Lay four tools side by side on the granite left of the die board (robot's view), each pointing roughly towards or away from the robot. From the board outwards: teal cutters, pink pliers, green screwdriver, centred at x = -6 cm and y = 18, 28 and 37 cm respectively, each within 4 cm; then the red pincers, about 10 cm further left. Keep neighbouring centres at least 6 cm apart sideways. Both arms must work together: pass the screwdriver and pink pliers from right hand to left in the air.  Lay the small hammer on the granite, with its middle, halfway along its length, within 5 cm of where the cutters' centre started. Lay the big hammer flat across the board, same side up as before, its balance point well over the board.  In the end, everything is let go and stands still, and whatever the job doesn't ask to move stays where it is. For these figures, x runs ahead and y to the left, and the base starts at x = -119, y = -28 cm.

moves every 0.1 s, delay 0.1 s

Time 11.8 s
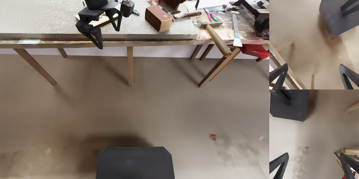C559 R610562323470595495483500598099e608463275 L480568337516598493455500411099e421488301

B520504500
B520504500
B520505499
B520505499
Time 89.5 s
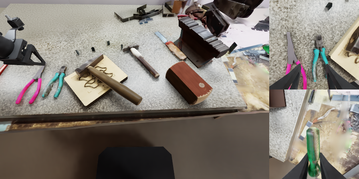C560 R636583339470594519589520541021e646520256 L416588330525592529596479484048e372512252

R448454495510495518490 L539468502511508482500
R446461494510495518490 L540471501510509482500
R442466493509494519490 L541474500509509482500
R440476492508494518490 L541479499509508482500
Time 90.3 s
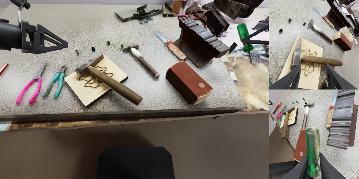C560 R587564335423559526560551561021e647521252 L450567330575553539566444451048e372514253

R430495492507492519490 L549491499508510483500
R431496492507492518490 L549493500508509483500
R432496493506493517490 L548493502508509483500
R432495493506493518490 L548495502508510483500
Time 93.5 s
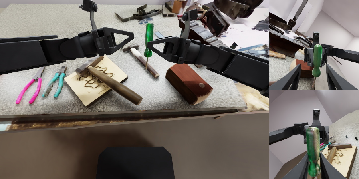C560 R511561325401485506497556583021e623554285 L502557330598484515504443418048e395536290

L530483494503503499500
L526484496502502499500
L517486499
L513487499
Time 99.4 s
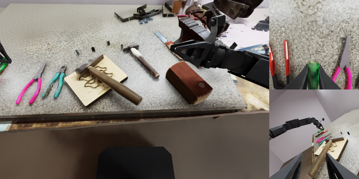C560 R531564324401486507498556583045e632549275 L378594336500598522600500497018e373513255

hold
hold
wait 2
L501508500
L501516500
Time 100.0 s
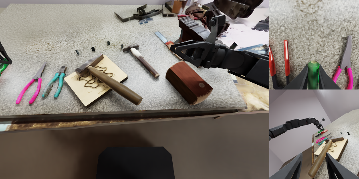C560 R531564324401486507498556583045e632549275 L378595336500598522600501497018e373513256

L500528498
L499534498
L498528498
L498518498
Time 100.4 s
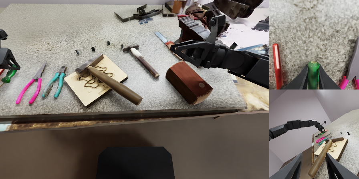C560 R531564324401486507498556583045e632549275 L378606336500598522600501496018e374516260

L498505501
hold
L500499500500499500522
L500499500500500500522
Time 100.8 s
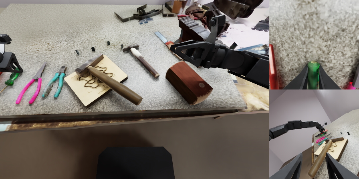C560 R531564324401486507498556583045e632549275 L378609336500598521600501497020e375517261

L502499500500500499518
hold
hold
hold
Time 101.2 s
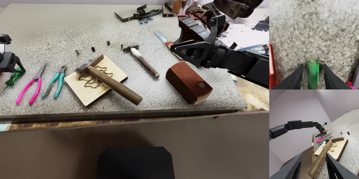C560 R531564324401486507498556583045e632549275 L378609336500598521600501497039e375517261

hold
L500492499
L500485497
L500467495502500500500
L497450493505500500500
L495442492512499499500
L498441494517499499500
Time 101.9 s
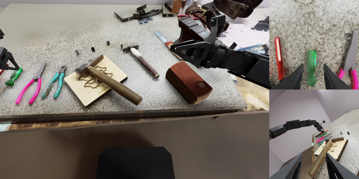C560 R531564324401486507498556583045e632549275 L378598333500597522600501496039e373514254

L501455495514501499500
L503468497510501499500
L501482500505500500500
L500488501504500500500
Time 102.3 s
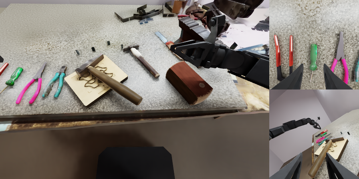C560 R529562322401486507498556583045e629547272 L376583328501594535600501496039e367509239

L498491502
L497492501
L496492501
L496492501
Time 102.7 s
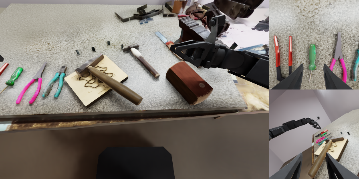C560 R529562322401486507498556583045e629547272 L376583328501593536600500496039e367509238

L497494501
L499496501
L500498501
hold
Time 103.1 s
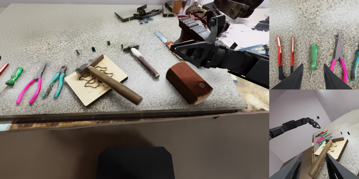C560 R529562322401486507498556583045e629547272 L376581328501593537600501496039e367509237

hold
hold
hold
hold
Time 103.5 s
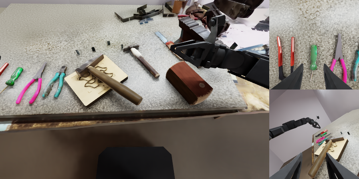C560 R529562322401486507498556583045e629547272 L376581328501593537600501496039e367509237

hold
hold
hold
hold
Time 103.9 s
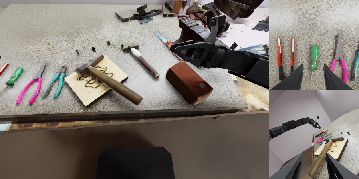C560 R529562322401486507498556583045e629547272 L376581328501593538600501496039e367509237

hold
hold
hold
hold
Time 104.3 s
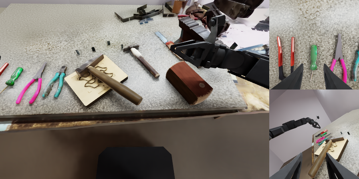C560 R529562322401486507498556583045e629547272 L376581328501593538600501496039e367509237

done
